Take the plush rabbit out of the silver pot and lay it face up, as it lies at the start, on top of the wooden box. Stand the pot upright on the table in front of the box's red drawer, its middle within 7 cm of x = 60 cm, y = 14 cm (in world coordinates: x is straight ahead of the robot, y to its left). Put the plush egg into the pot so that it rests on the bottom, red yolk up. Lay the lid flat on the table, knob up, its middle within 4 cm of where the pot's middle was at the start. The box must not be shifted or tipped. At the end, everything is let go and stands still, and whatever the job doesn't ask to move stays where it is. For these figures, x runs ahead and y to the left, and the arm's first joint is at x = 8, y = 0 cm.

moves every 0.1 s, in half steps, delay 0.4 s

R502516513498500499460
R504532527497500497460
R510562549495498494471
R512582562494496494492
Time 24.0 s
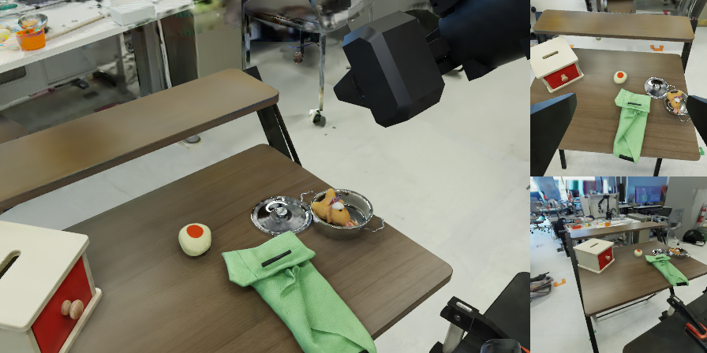C537 R522551349449562560575499566086

R516596576492498493509
R515600578492498493500
R514600580492496491500
R516600581492496491500
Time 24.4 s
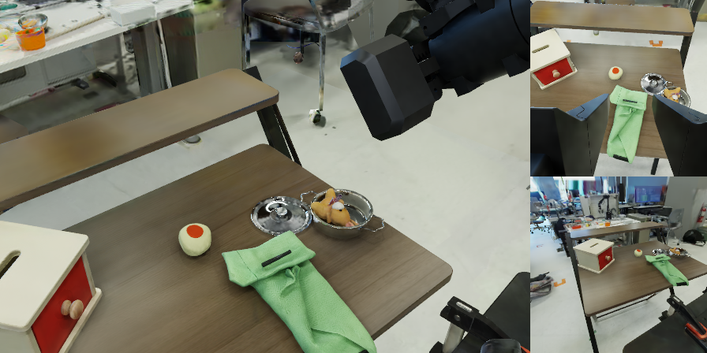C537 R523560355450564558575498566039

R514600580492496493500
R516600583494498494500
R514600582494498492500
R516598583492498491500
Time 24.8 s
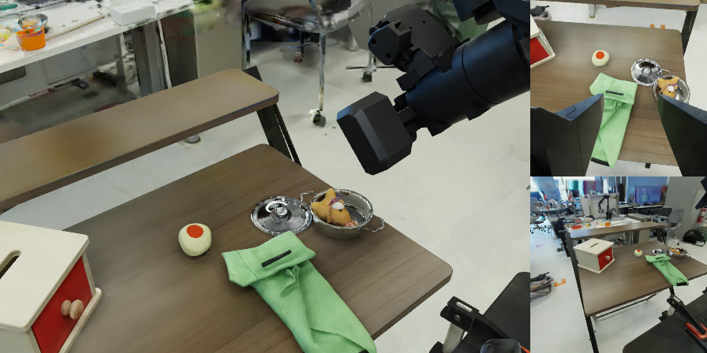C537 R526580371453571553574499568042

R516598583492498493500
R514598582492496493500
R513592578494496494500
R514586574494498492500
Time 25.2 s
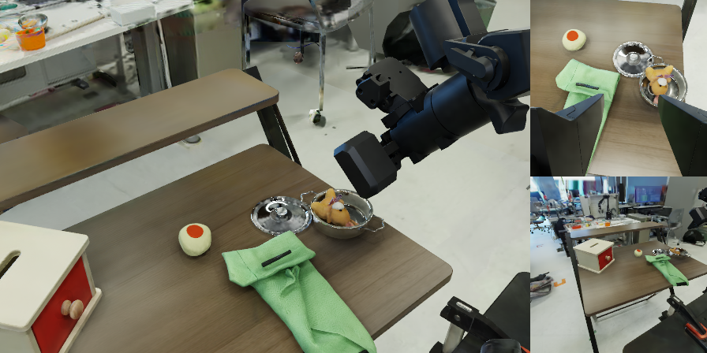C537 R530601387456576548572499569042

R510562554495498494500
R507542536
R503518518
R500506506
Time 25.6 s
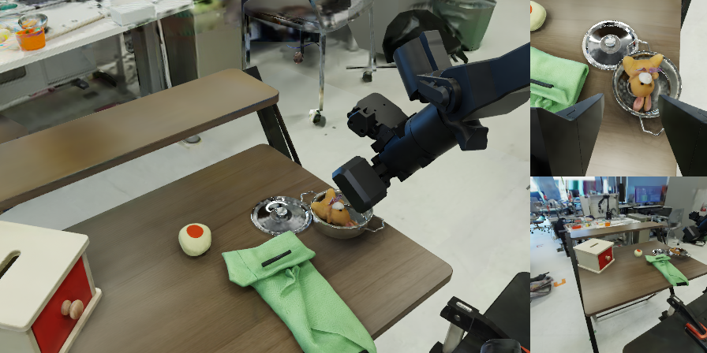C537 R533623404459581541571499571042

hold
hold
hold
R494512506
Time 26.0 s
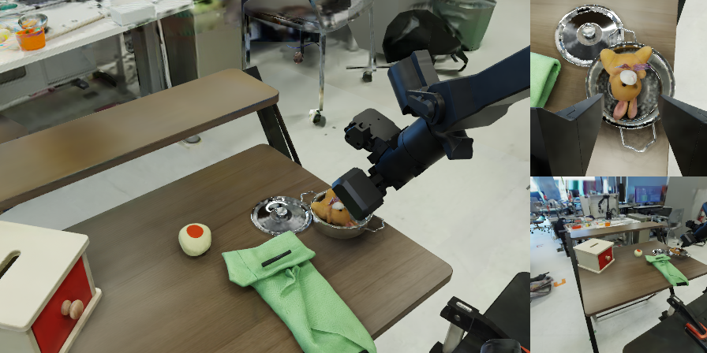C537 R534629408460583540570499571042

R491524510
R484540516
R482548517
R483544515
R485536514
R489526513
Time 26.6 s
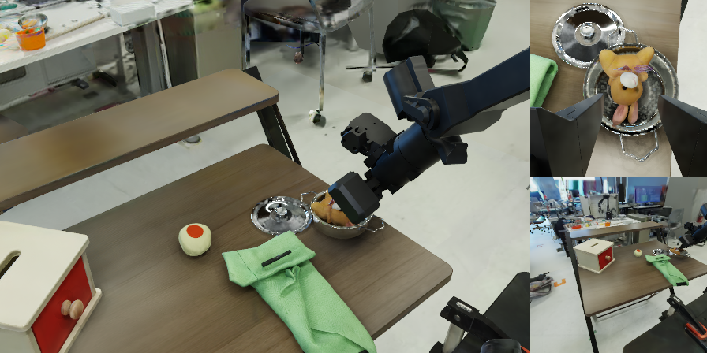C537 R533633410460582540570499571042

R492522512
R496512505
R499504502
hold
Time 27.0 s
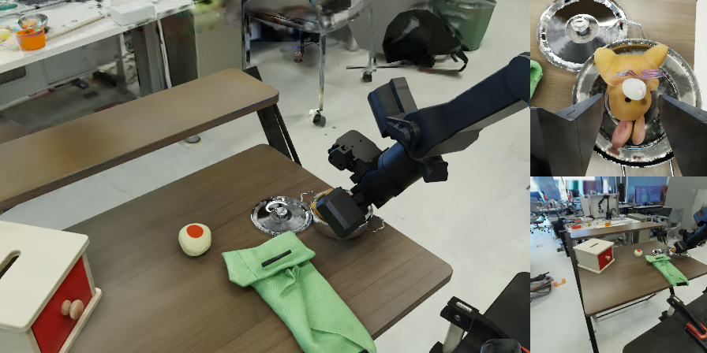C537 R529642413460583540570499572042

hold
hold
hold
hold
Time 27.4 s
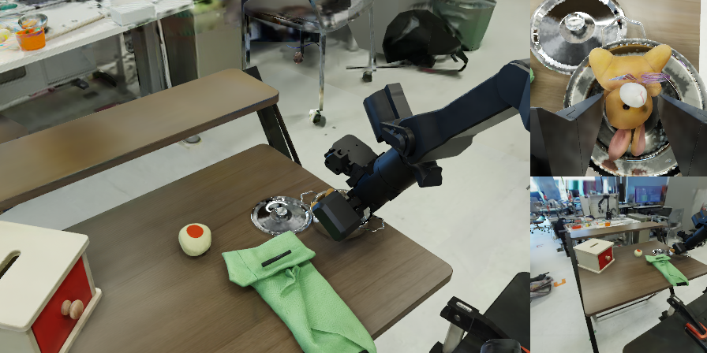C537 R528643413460582540570499571042

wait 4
R500500500498500499495
R502500501498500499495
R499500502500500500492
R499498502500500500492
R500500500500500500492
R500498500500500500492
R501500498500500500495
R500498500500500500492
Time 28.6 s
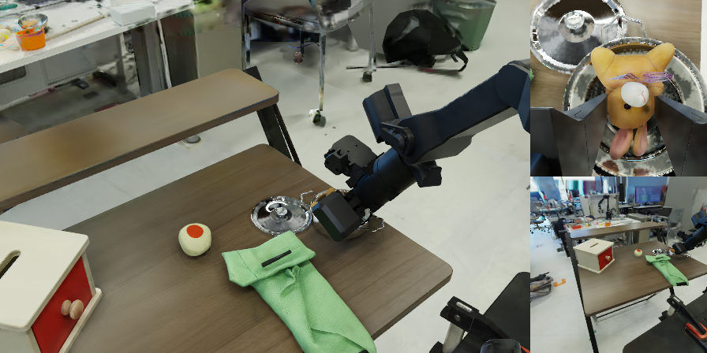C537 R529643413460583540570499571031

R500500500500500500492
R499498502500500500495
R500500500500500500506
hold
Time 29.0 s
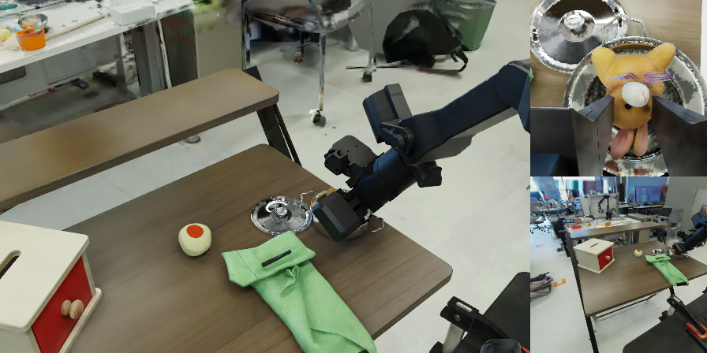C537 R529643413460583540570499571024

hold
hold
hold
hold
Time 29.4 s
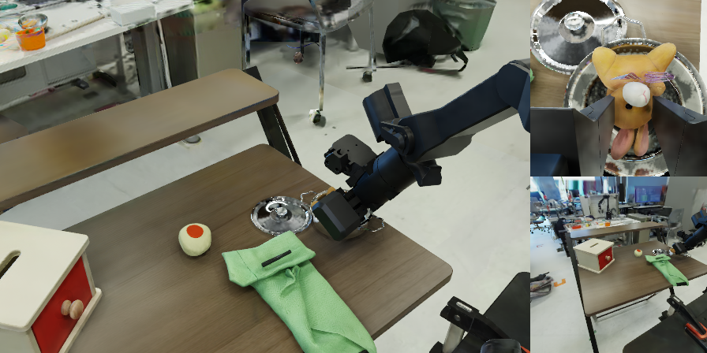C537 R529643413460583540570499571024

hold
R500478500
R500458500
R489424494
R479400487
R440416464503494503500
R410442446505490506500
R393466435504490508500
R391470432504490508500
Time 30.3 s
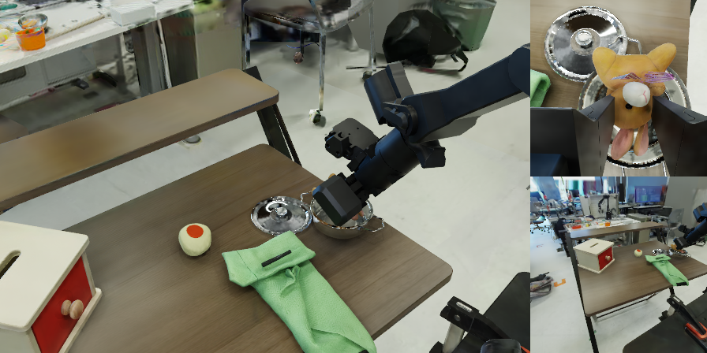C537 R527630412461583539570499571024

R391472434505490506500
R389470433505490506500
R391470434505490506500
R390470436504490508500
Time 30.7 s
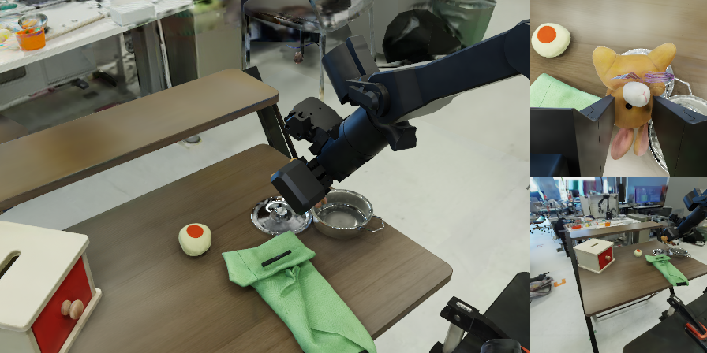C537 R510621402455580539566500575024

R390472436504490508500
R390468436504490508500
R391470434505490506500
R389474433505490506500
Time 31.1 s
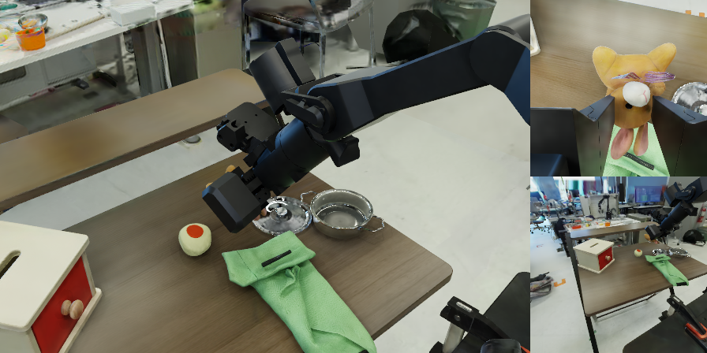C537 R488616389449577538560500580024

R388478435505490506500
R389482433503490505500
R396490438503490505500
R401496441504490508500
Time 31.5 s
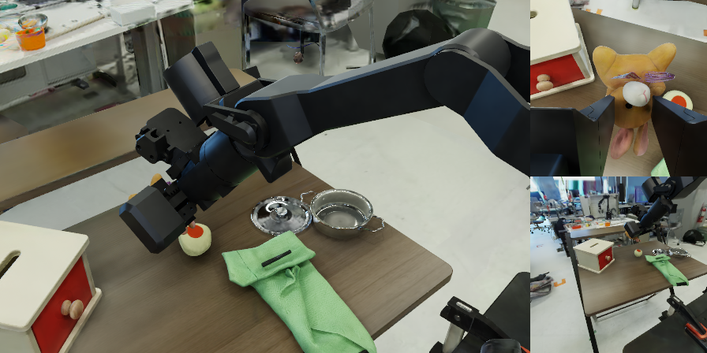C537 R463609374442573537553500585024

R429500459503494505500
R451502470
R478502489
R493500496
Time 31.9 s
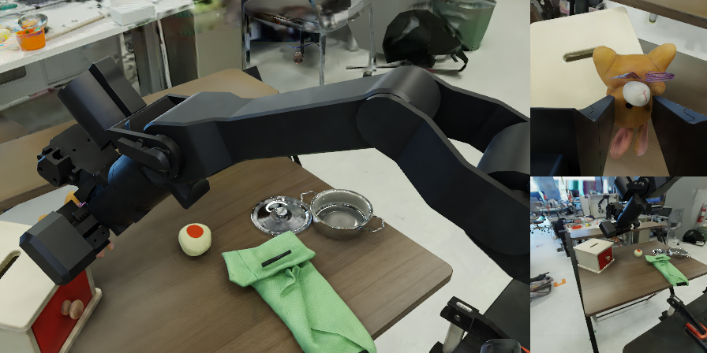C537 R444607363438571534548500588024

hold
hold
hold
hold
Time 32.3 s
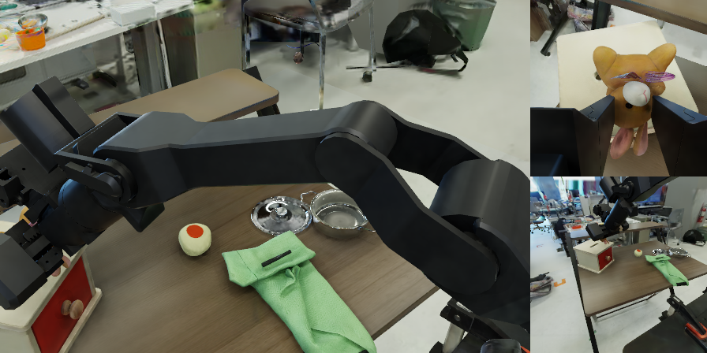C537 R435608358436569534546499589024

R493510502501498503500
R490524505
R488530505
R488528505
R488522505501500503500
R489520503
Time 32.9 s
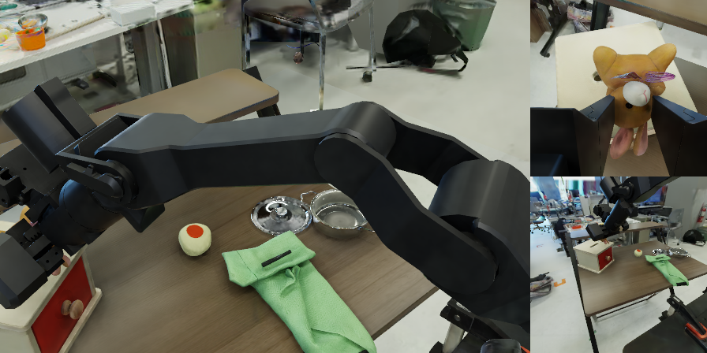C537 R435609358436569534546499589024

R495512503
hold
hold
hold
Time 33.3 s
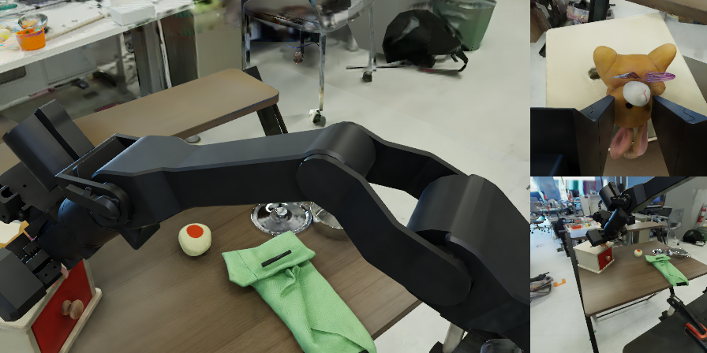C537 R433614359435568534546500589024

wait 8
R500498500500500500525
R500502500500500500525
R500500500500500500515
hold
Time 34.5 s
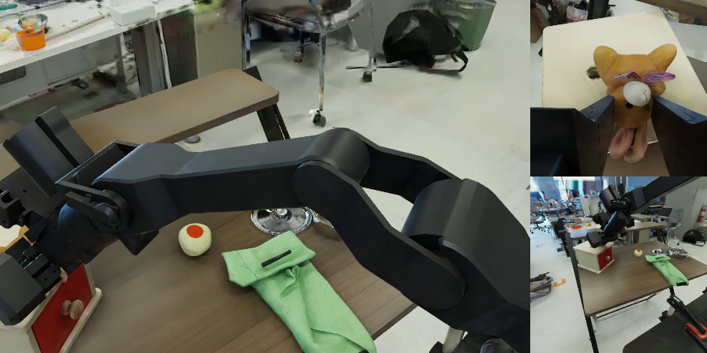C537 R432615360435568534546500589024

hold
hold
hold
hold
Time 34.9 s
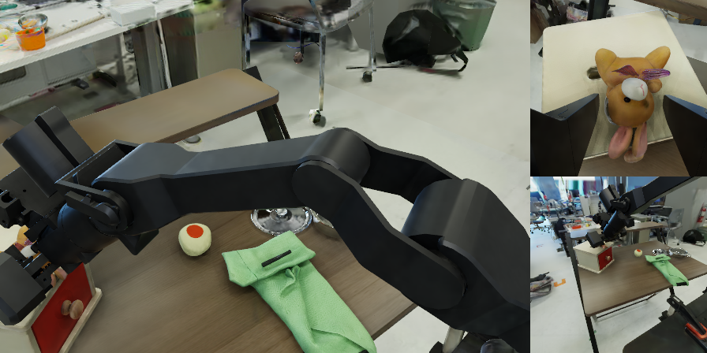C537 R432615360435568534546500589048

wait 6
R507482498
R513462493
R537440497499502497500
R558424504497504497500
R587466530494512494500
R605506552490520493500
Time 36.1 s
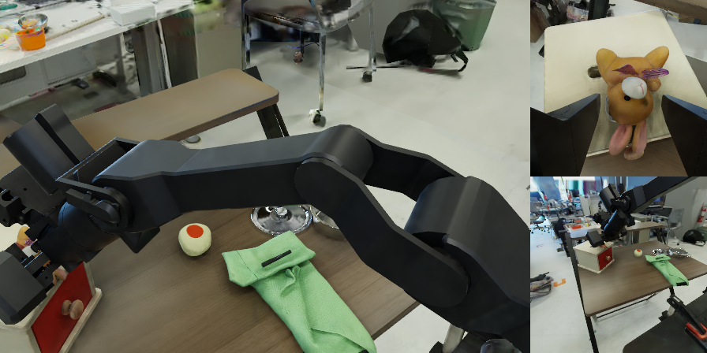C537 R433613359435568534546500589048

R610532562488522490500
R610532562488522490500
R608526562490522491500
R610528562488522490500
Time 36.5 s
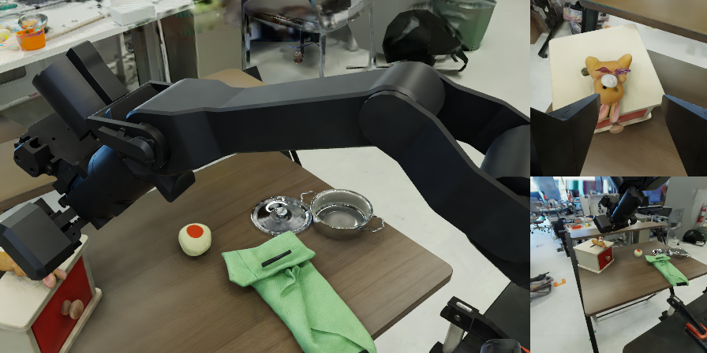C537 R446603362439570535551501586048

R610530562488520490500
R611532560488520490500
R610528562490522491500
R609530560489522488500
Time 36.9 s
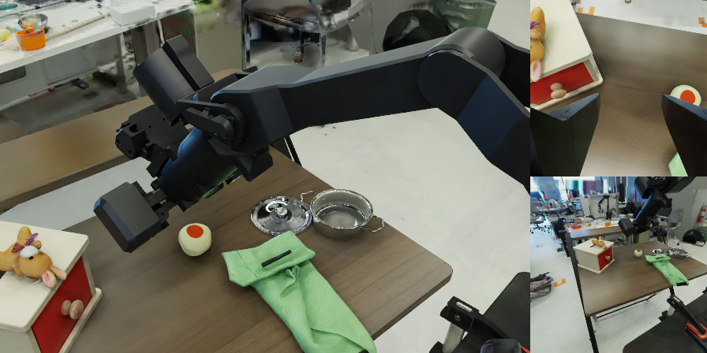C537 R471609377451578539565503576048

R608528562488522490500
R608530562490520491500
R612532563490520491500
R608530562488520490500
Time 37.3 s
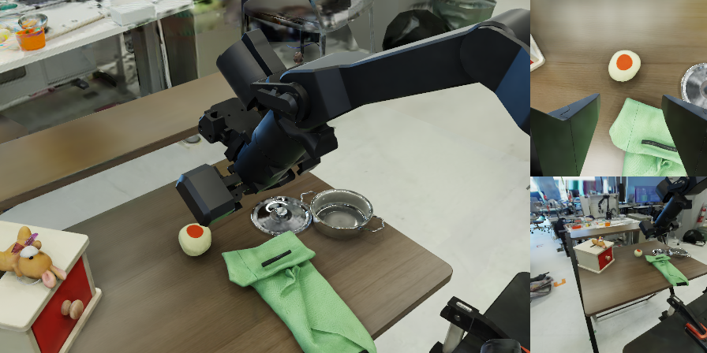C537 R493615389463584540576504565048

R607532561488520490500
R609536560488522490500
R601532557490520491500
R593532551490518491500
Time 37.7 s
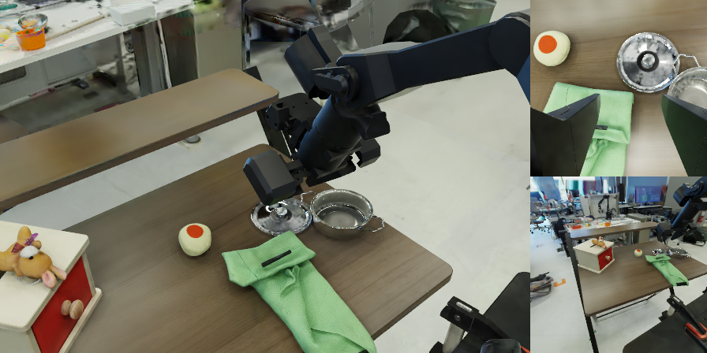C537 R512620400473588538584503554048

R568524538494512492500
R547518525495510494500
R519510512
R505504504
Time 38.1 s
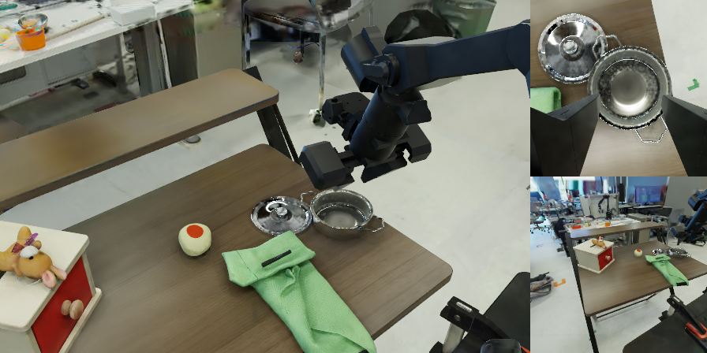C537 R535627413485593534592501540048

hold
hold
hold
hold
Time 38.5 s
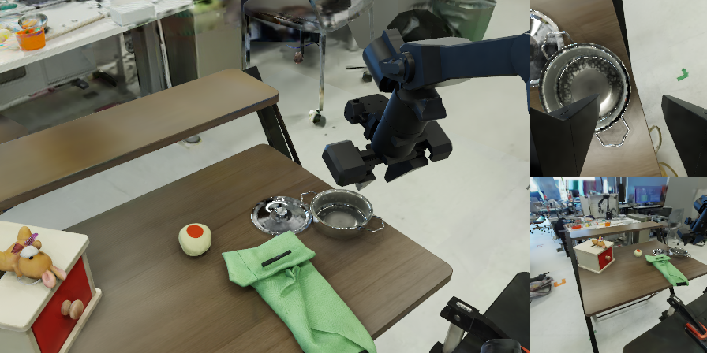C537 R541630416489594532593499537048

hold
R496520505500500500482
R495540509502500501482
R494556513502498501494
R495560515500500500508
R496546513
R497534510
R499516504
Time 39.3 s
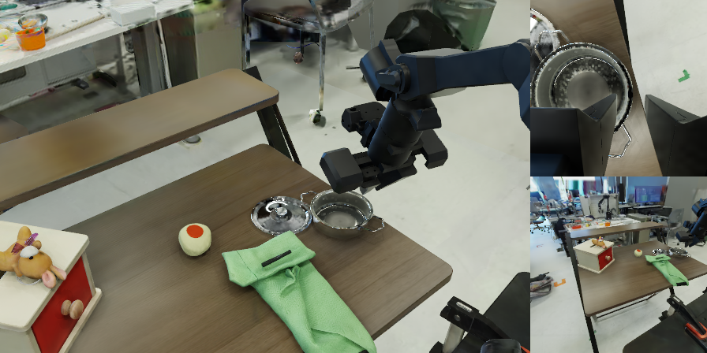C537 R541635417488594533593499537027

R499504504
hold
hold
hold
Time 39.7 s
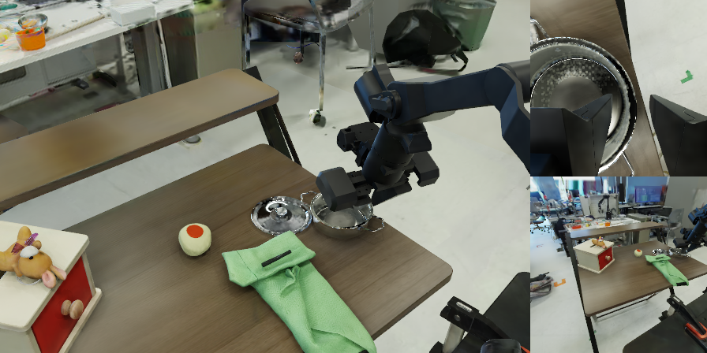C537 R540644419488594533593499537029

hold
hold
R500500500500500500494
R501502498500500500494
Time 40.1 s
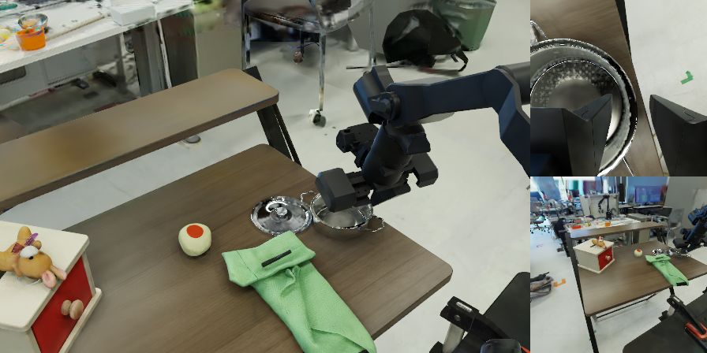C537 R540644419488594533593499537029

R500498500500500500488
R500500500500500500489
R499498502500500500494
R500500500500500500495
R500500500500500500495
R501500498500500500495
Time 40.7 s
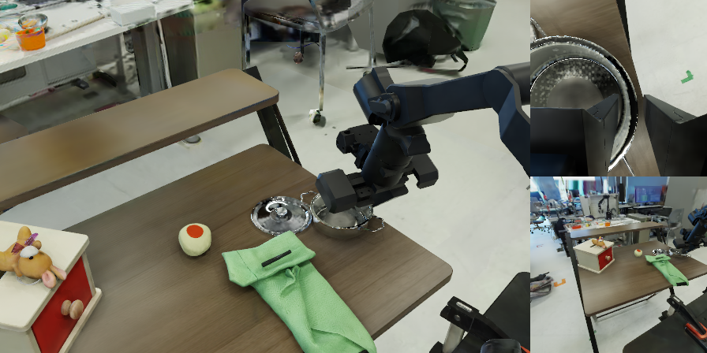C537 R540644419488594533593499537013

R500502500500500500495
R501504498500500500495
R500500500500500500504
hold
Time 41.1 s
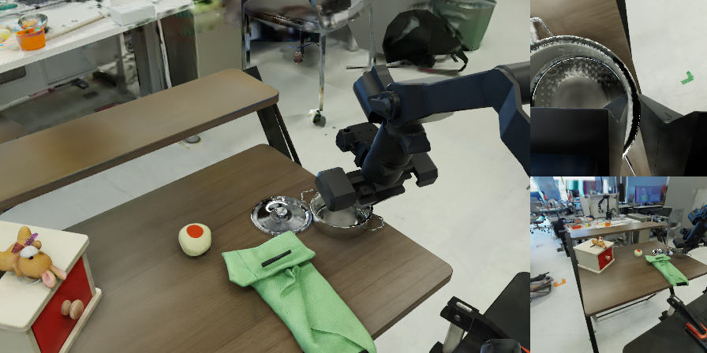C537 R540644419488594533593499537005

hold
hold
R500480500
R500458500
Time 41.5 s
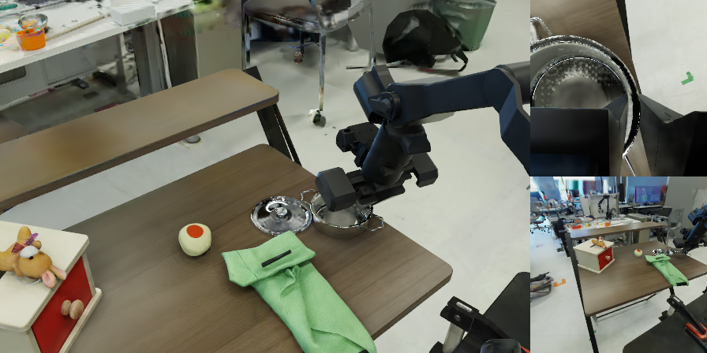C537 R540644419488594533593499537005

R481428486500494500500
R462408473502490501500
R430440444502482501500
R407478424502476501500
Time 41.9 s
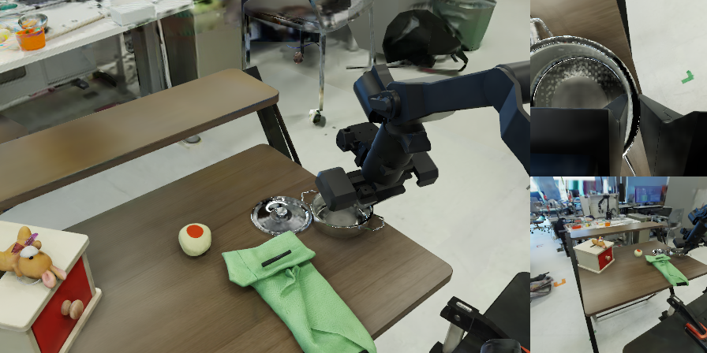C537 R540641418488594532593499537004

R396502412500472500500
R395500414500472500500
R396494417501472503500
R396496417502472501500
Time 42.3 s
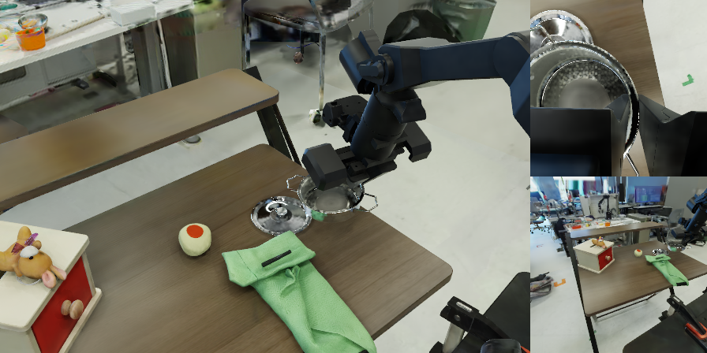C537 R528630409485594531589499546004

R396500412500472500500
R395500414500472500500
R397504415501472503500
R396510417501474503500
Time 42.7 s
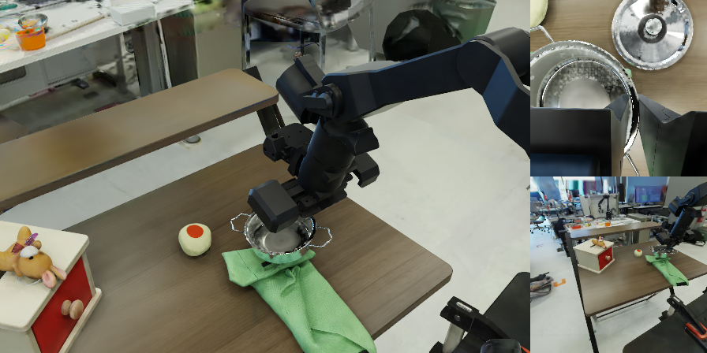C537 R510630394480594528579499561004

R405518422500474500500
R410522427500476500500
R435518448502482501504
R455512465502488501500
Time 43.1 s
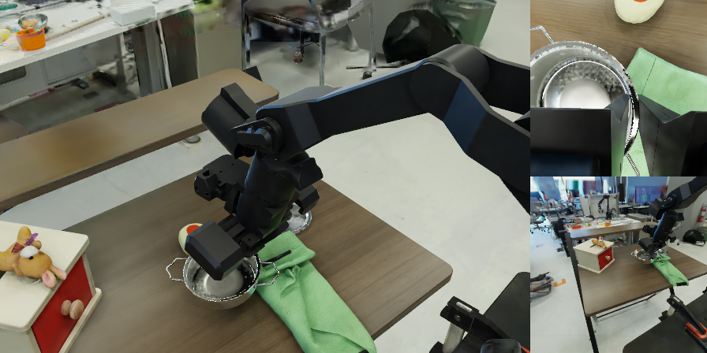C537 R487632375474594523564499577004

R477502486
R492498499
R499494504
R499496502
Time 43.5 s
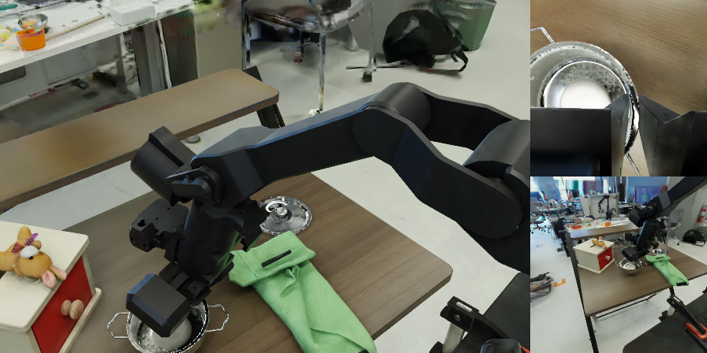C537 R474636363472594519554499584004

R497496501
R497496501
R497496501
hold
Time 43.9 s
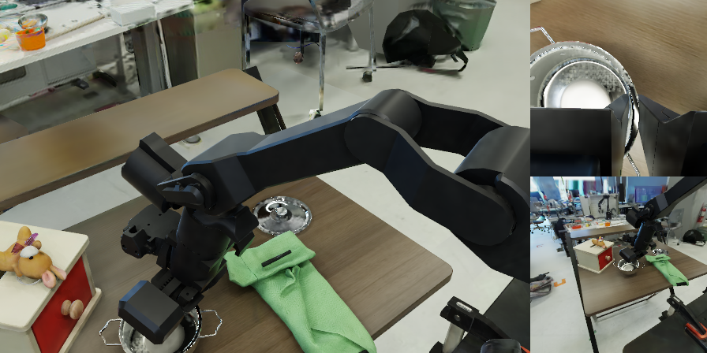C537 R472637362472594519553499585004

R499512502
R499524502
R500530500
R501530498
R500524500
R500522500
R503516499
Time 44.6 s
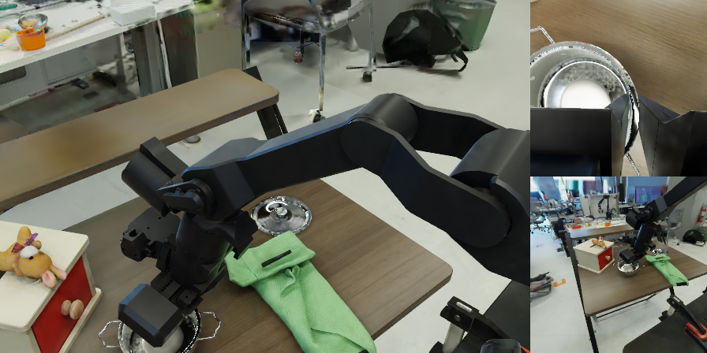C537 R472639362471594519553499585004

R505512497
R504508499
R504506499
R504508499
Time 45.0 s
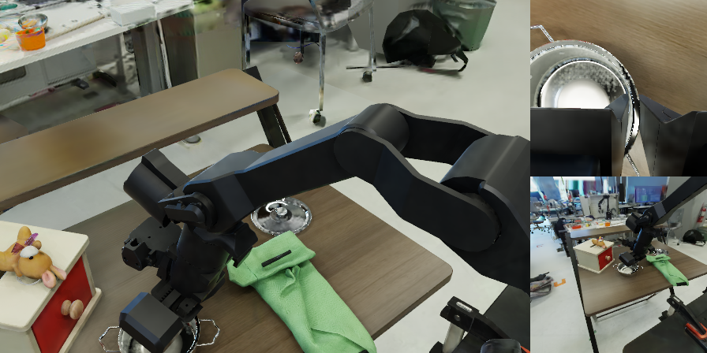C537 R471642363470593520553499585004

R503508497
R503504499
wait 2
R500502500500500500523
R500500500500500500523
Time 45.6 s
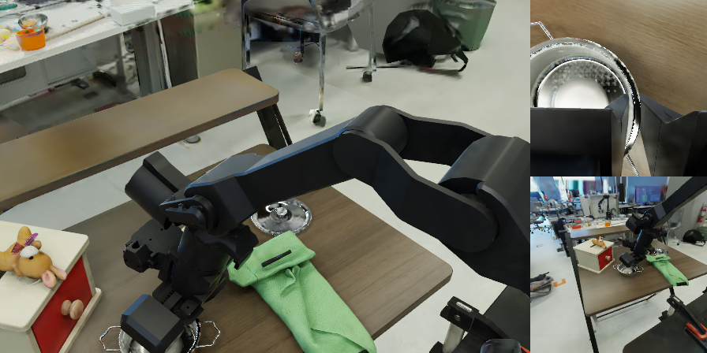C537 R471643363470593520553499585004

R500500500500500500515
R497494501
R497494501
hold
